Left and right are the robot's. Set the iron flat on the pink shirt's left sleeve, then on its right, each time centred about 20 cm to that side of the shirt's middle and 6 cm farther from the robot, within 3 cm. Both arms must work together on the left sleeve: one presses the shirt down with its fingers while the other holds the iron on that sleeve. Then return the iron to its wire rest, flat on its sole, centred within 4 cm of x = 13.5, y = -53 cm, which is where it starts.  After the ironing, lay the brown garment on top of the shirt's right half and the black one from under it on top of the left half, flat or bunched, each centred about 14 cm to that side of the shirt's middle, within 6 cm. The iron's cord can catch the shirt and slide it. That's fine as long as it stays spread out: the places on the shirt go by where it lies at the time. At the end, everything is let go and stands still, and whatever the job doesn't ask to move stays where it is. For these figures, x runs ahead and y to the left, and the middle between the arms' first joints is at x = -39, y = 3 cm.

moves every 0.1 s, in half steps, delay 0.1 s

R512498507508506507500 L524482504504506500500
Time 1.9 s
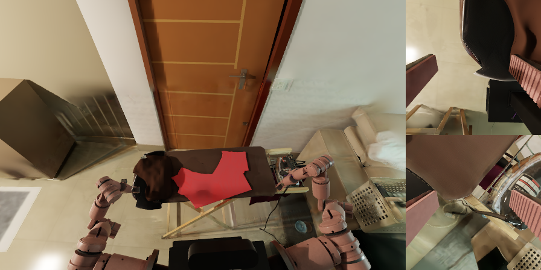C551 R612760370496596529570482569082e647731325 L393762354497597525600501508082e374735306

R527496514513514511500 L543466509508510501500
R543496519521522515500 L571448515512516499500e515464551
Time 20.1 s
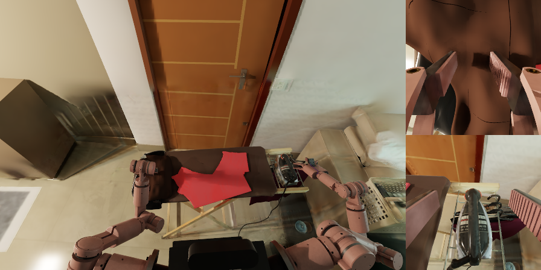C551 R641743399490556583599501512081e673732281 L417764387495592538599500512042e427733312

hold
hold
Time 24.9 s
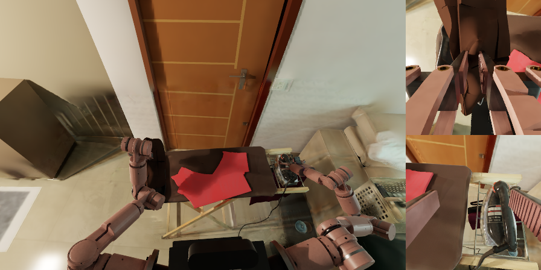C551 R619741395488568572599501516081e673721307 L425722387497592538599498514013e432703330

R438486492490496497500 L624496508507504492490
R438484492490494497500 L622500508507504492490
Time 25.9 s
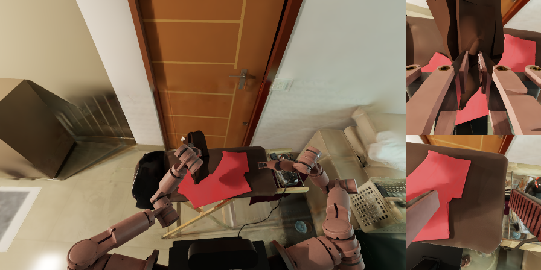C551 R586736389487582556598500522081e644710341 L491721392512586550598481508012e453698320

R460492495494498500500e457492519 L566500504504502496490e508480501
R466494494496496500500 L546534501502500498490
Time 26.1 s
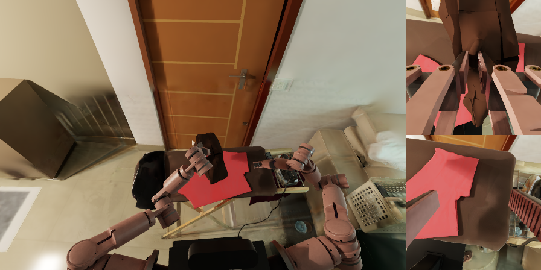C551 R579734388487584553597500523081e637708344 L502721393515584552597479507012e454696319

R480498497e479492509 L532532506e492512505
R472496494494498500500 L544548499502502498490e494514504
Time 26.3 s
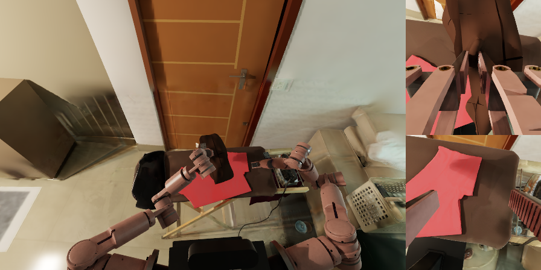C551 R577734388487584552597500524081e634707345 L506724394516583553597477507012e454696320

R468494494494500500500 L534586506
R466494496496498500500 L508618499
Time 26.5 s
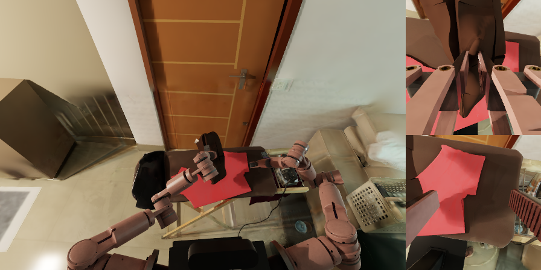C551 R574734387487586550597500524081e631707346 L511730395517582554597476506012e453699320

R482496497 L498608496
R496498498e508486503 L498592496e465544508
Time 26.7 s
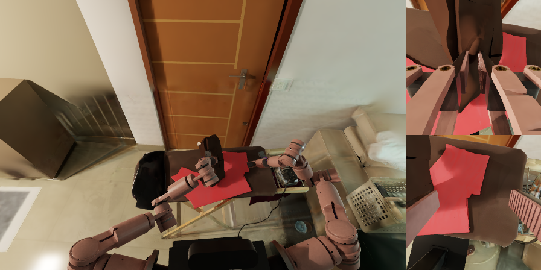C551 R571733387487586549597501524081e628706347 L512742395517582554597476506011e452706318

Re514486501 L500570498e463524518
L492552501
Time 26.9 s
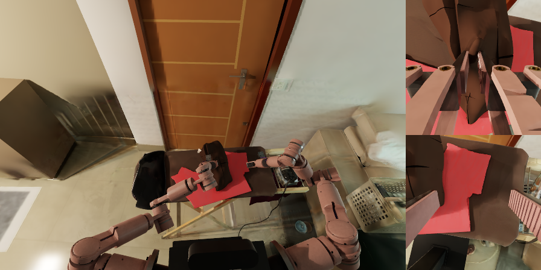C551 R571733386487587548597501525081e628705347 L512751394517582554597476506011e449711319

L498544500
L498546498
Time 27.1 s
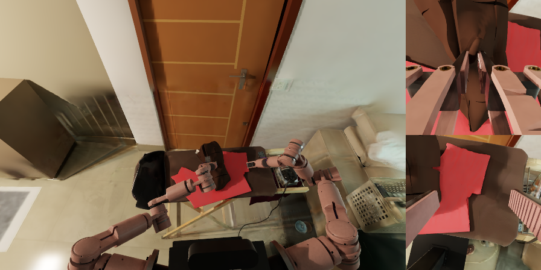C551 R571733386487587548597500525081e629704347 L512755395517582555597476505011e446713319

L498528498e483502511
L498510498e487494513
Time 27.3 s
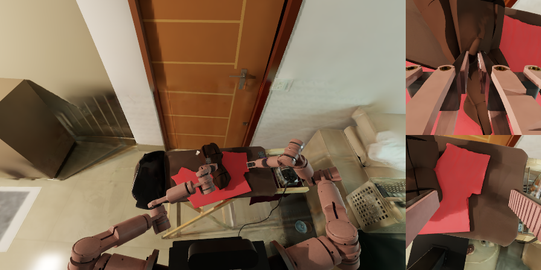C551 R571733386487587548597500525081e629704347 L513758395518581555597475505011e446714319

L496502500
L498504498
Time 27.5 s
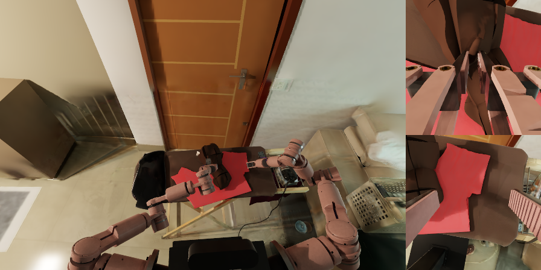C551 R571733386487587548597500525081e629704347 L513759395518582555597476505011e444714320

L500504498
L500504498
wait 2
L498504498498500500525
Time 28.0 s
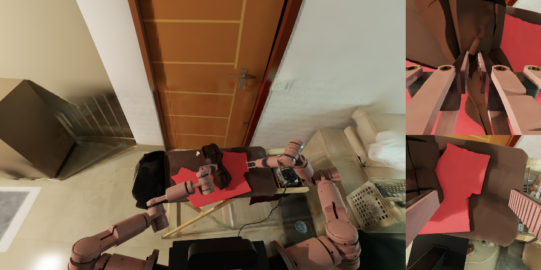C551 R571733386487587548597500525081e629704347 L513759395518582555597476505011e444714320

L498504498498500500525
L498502500500500500521
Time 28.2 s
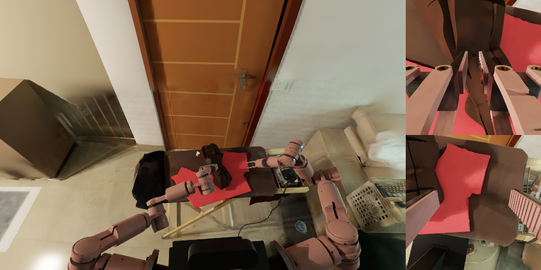C551 R571733386487587548597500525081e629704347 L513759395518582555597476505023e444714320

hold
hold
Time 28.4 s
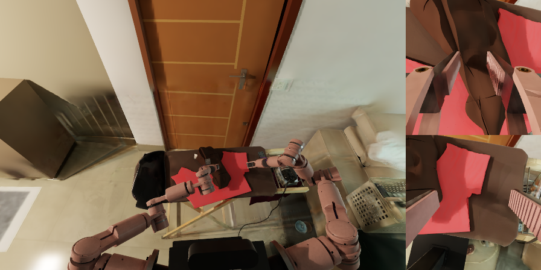C551 R571733386487587548597500525081e629704347 L512760394517582554597476506034e444714320

hold
hold
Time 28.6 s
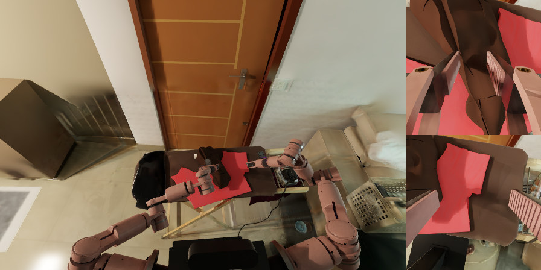C551 R571733386487587548597500525081e629704347 L512760394517582554597476506035e444714320

hold
hold
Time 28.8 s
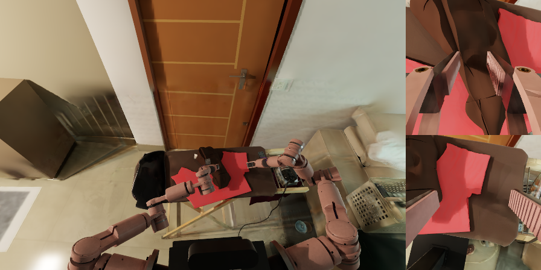C551 R571733386487587548597500525081e629704347 L512760394517582554597476506035e444714320

L494476496
L489450491
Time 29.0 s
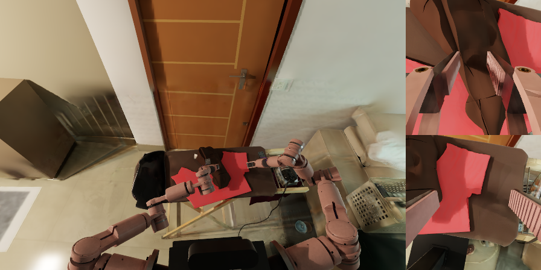C551 R571733386487587548597500525081e629704347 L512759394517582554597476506035e444714320

R472500502 L469428488500500502500
R444500504498502500500 L447418484e470472534
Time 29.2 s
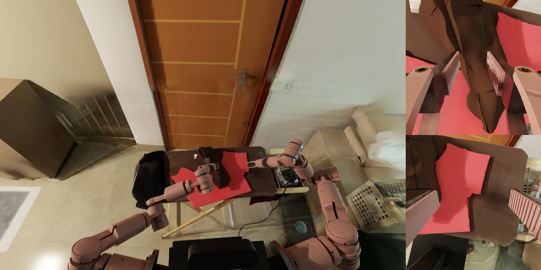C551 R570733387487587548597500525081e627704348 L509753393517583554597477506035e443712322

R410500502496500500500 L421448485496500506511e447486537
R390500503496500500500 L393476489493500512511
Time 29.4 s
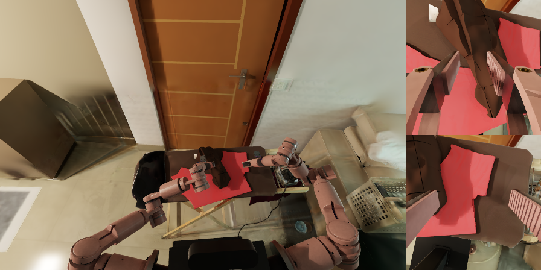C551 R563734387488587548597500524081e620703348 L502746390515584553597478506037e439711325

R382498502496502500500 L389492488491500509515
R382500502494502498500 L389496488491502507509
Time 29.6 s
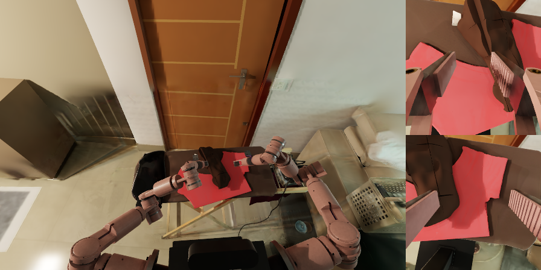C551 R551734388489588546597501523081e609701349 L490744389512586550598483507046e433711328

R382500500 L384498490491500509514
R384498500496500500500 L385500488491500509509
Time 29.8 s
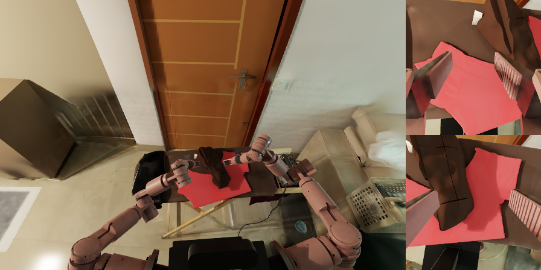C551 R538734389490589545598501521081e597698348 L478744388509588547599486507054e427713329

R406498500 L387498488493500510514
R428500499496500498500 L385498488493500510509
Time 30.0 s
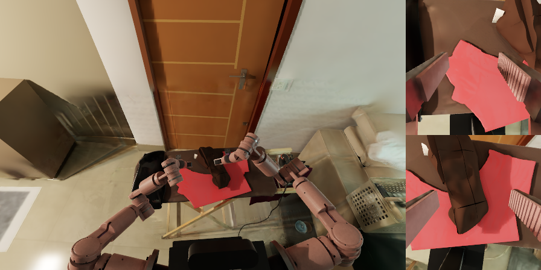C551 R526734389490589543598501521081e587695345 L465743386506589544599490507062e420714330

R462500499 L385498488491500509514
R488498497 L387498488491500509509
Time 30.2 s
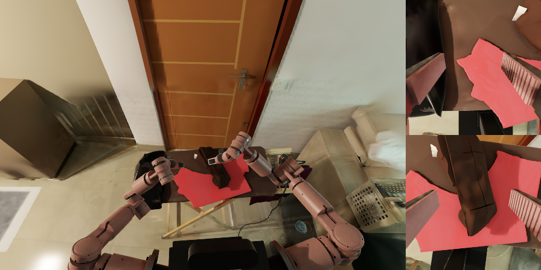C551 R520734389490590543598500521081e582692343 L453743385503591542600494507070e413715331

L406498490493500508510
L428500493496500506506
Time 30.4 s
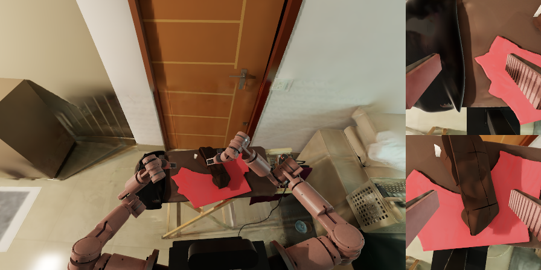C551 R519733389490590542598500521081e581692343 L441743384499592539600498507077e407716331

L462500497
L492500499e488494503
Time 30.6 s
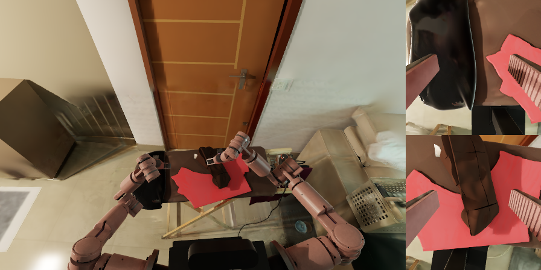C551 R519733389490590542598500521081e581692343 L435743383498593537600500507080e403716331

Le494494504
hold
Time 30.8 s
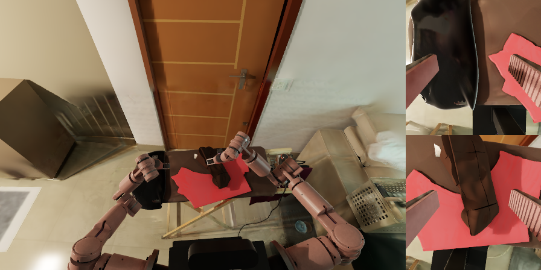C551 R519733389490590542598500521081e581692343 L434744383498593537600500506081e402715331

hold
hold
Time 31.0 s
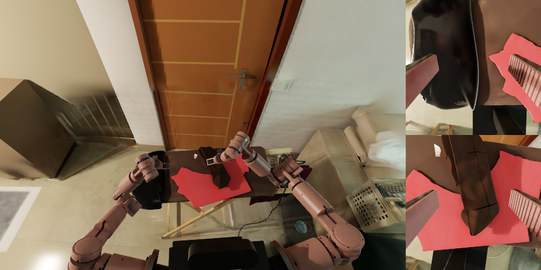C551 R519733389490590542598500521081e580692343 L434744383498593537600500506081e402715331

R491524507502496494492 L501526508496500500494
R483548515503490486492 L505552518494502502494
R474576522503484478476 L504580526490502501483
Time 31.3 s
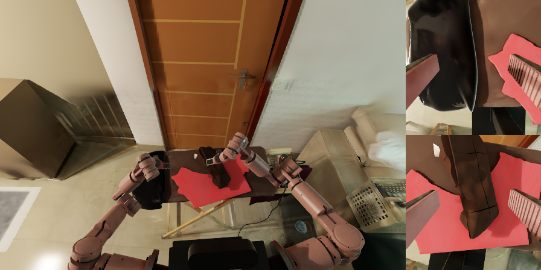C551 R518737390493590543597497523077e579692342 L435747384498593536600500506078e401716331

R466596530506478474481 L506604532486504499487
R472590522504480474475 L504598528486502499483
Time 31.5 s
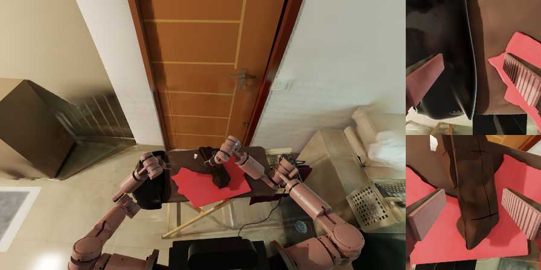C551 R515746394497589545594488530062e575693339 L436756388499595532600500504067e400718329

R475578520503484478486 L504584524488502501491
R487560509501492486491 L503562514494502502494
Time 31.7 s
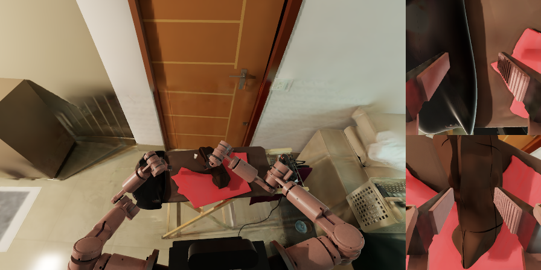C551 R512756397502589546590478537047e570693336 L436766391499596527600500504057e400720328

R496542498 L502542506
R496536500 L500538500
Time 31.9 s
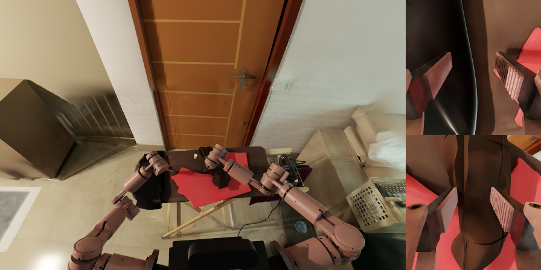C551 R510760398504588548589475539042e566692333 L437772393499597526600501503054e400721328

R498536500 L498538498
R502524496 L498524498
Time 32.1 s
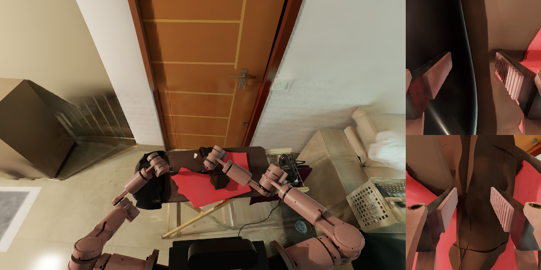C551 R507762398502587549589476539043e565693332 L437776393499597526600501503054e400722327

R500500500500500500500 L500500500
R500500500 L500500500
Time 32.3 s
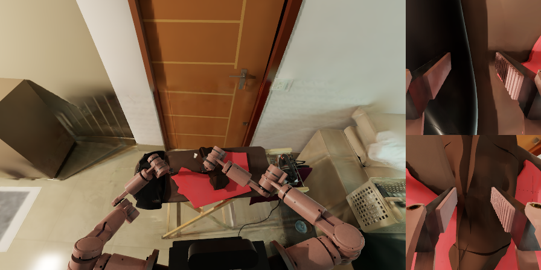C551 R507762398502587549589476539044e564693331 L437778393499597526600501503054e400723326

R500494496
R500484496
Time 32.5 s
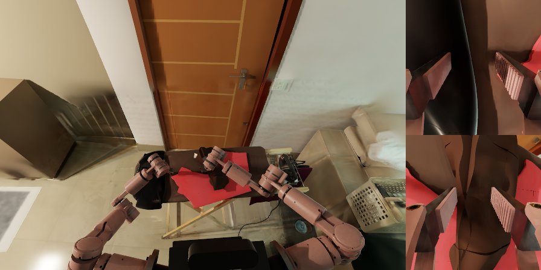C551 R507762398502587548589477538044e564693331 L437778393498597526600501503054e400723326

R500488498
hold
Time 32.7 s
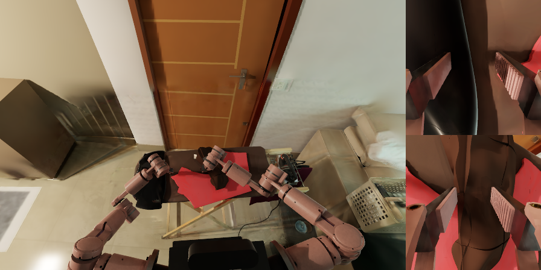C551 R508761397503588548589476539043e564692331 L437778393498597526600501503054e400723326

hold
hold
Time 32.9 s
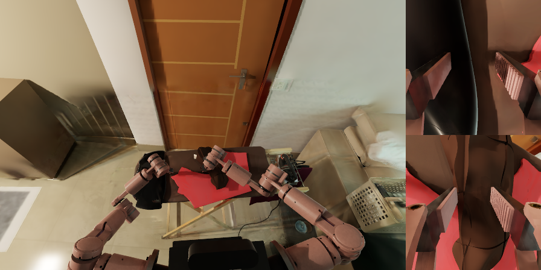C551 R508761397504588548589475538043e564692331 L437778393498597526600501503054e400723326

hold
R500506500498498498481 L500504500500500500469
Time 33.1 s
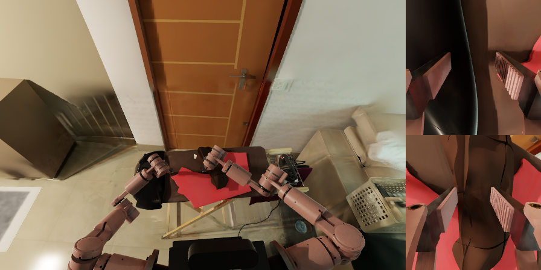C551 R508761397504588548589475538043e564692331 L437778393498597526600501503054e400723326

R500510500498498498481 L502508500500500498469
R500504500500500498464 L502504500500500498460
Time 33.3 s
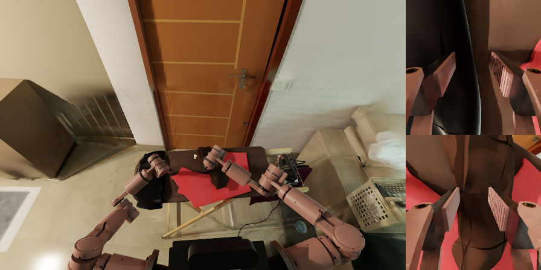C551 R508762398504588547589475539032e564691331 L436778393498596526600501503036e400723326

R500500500500500500473 L500504496500498498473
R500500498500500500476 L496500494498498500484
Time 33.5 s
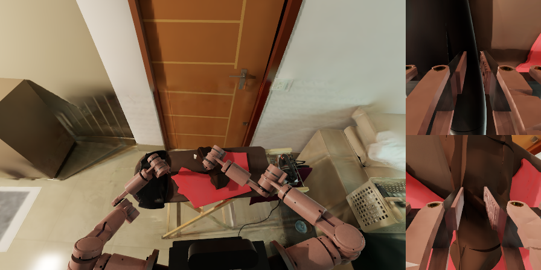C551 R508762398504588548588475539026e563691331 L437777393500596527600500502013e400723326

R500500500500500500476 L498498496498500500493
R500478500500500500476 L504476500500500500493
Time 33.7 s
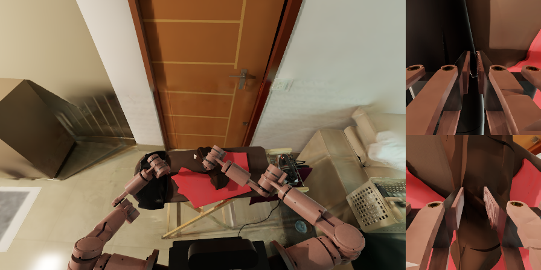C551 R508762397504588548588475540025e563691331 L437778392500597526600500502008e400723326

R502456500 L506456500500500500493
R500448502500500500479 L508450503
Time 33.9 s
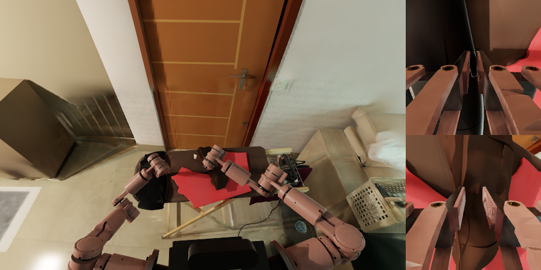C551 R509760397505588547588474540019e563690331 L437775392499597525600501502008e400722327

R500448502500500500487 L506450502
R498468502500500502491 L504470504
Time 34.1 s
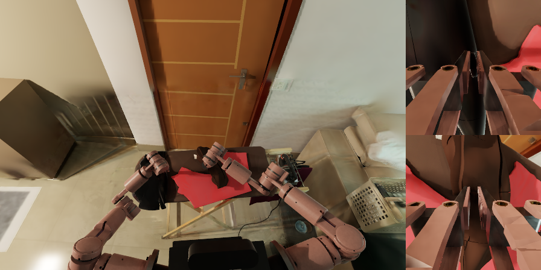C551 R509754397505588547588474540010e563687331 L437770392499597525600501502008e401720329

R498492502500500500491 L502492504
R500500500500500500492
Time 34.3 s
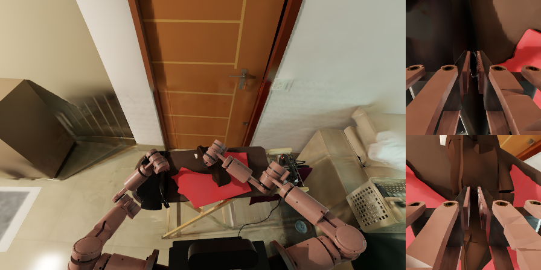C551 R509752397505588547588474539010e563685331 L437767392499597526600501502008e401718329

hold
hold
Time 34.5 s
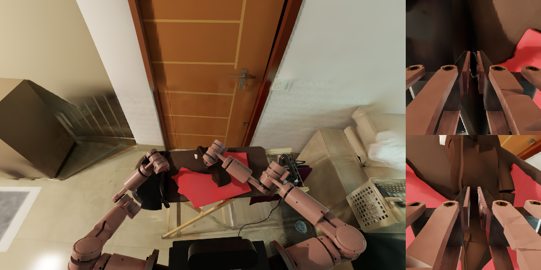C551 R508752397504589546588475540010e563685331 L437767392499597526600501502008e401718329

hold
hold
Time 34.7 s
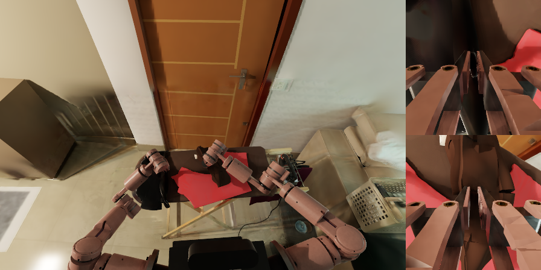C551 R508752397504589546588475540010e563686332 L437767392499597526600501502008e401718329

hold
R500472500
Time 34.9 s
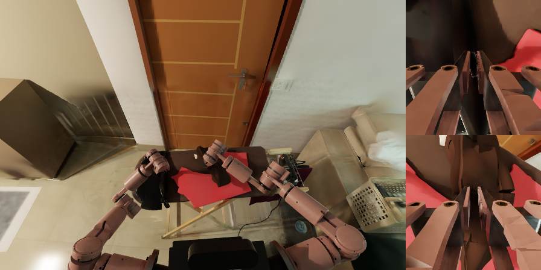C551 R508752397504588546588475540010e563685332 L437767392499597526600501502008e401718329

R500442500
R498420502
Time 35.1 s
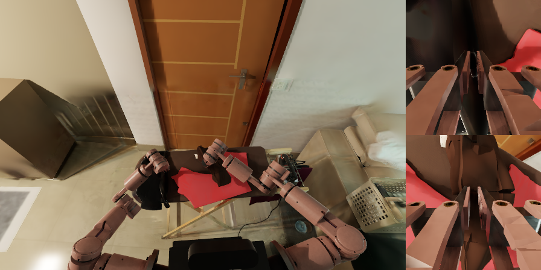C551 R509748397505588546588474540010e563683331 L437767392499597526600501502008e401718329

R498412500
R506410498
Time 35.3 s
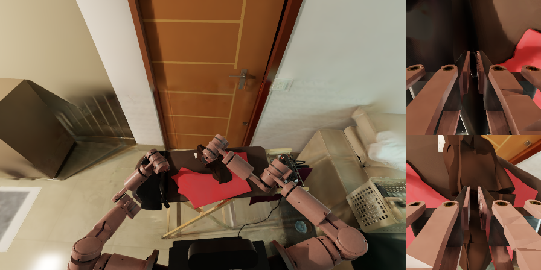C551 R509739397505589546588475540010e562678331 L437767392499597526600501502008e401718329

R514412499
R552432500 L522478501
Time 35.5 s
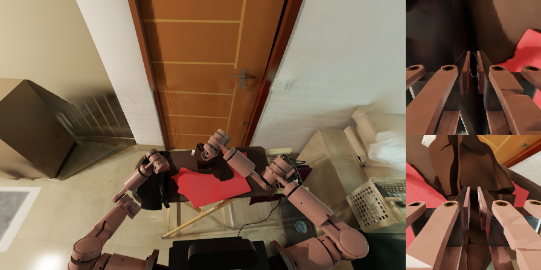C551 R510730396505589546588474540010e563673331 L437767392499597526600501502008e402718330

R584452498 L542456503
R612480500 L560444500
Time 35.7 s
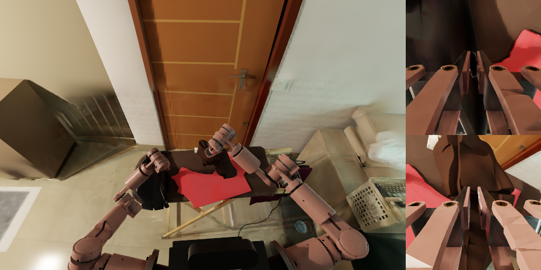C551 R516723396504589546588475540010e568673336 L440764392499597525600501503008e404716331

R622494498 L570440497
R618526498 L585444488503500490493
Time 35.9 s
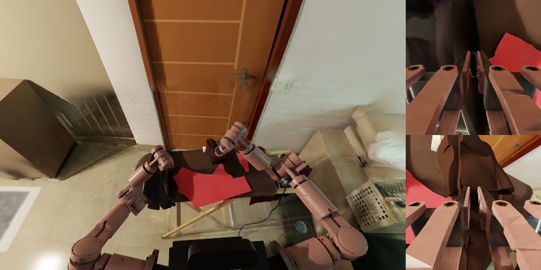C551 R528721395504589546588475540010e579678343 L447758392499597525600500503008e409712333

R608550499e594576530 L594452478501500482493
R564588500e564590508 L600458469501500480493
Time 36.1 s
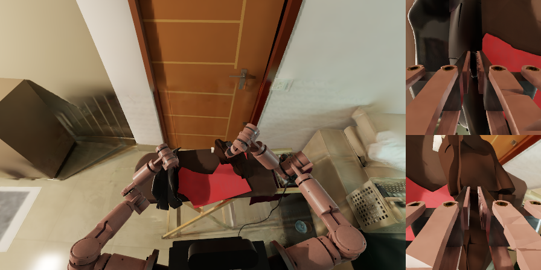C551 R540724395504588547588475540010e589685347 L457753391503596526600496503008e415709333

R524620500 L603462463501500478493
R508612497 L607476465501500480493
